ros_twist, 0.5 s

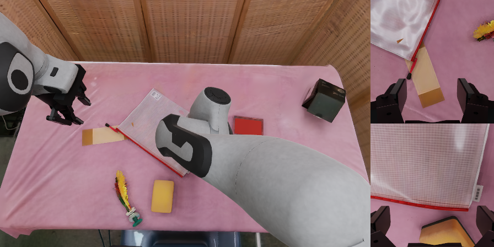R 414 10 81, -25 28 -93, -54 -83 -11, 85. L 480 288 289, -3 -15 -99, -99 15 1, 50. Camera 230 -12 851, 37 1 -93, 4 -100 1

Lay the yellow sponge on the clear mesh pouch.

right_twist: {linear: {x: -0.064, y: 0.034, z: 0.001}, angular: {x: -0.10, y: -0.16, z: 0.26}}
right_gripper: {position: 0.085}
left_twist: {linear: {x: -0.043, y: -0.021, z: 0.098}, angular: {x: 0.13, y: -0.03, z: 0.15}}
left_gripper: {position: 0.050}
